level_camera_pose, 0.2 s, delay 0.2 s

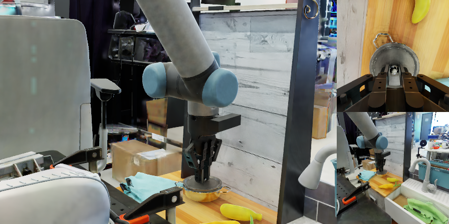R 85 373 967, 0 100 0, -68 0 -74, 17. Camera 432, 0 22 98, 100 0 0
R521593492500600500432500426017

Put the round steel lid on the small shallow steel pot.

R521594492500600500432500426030
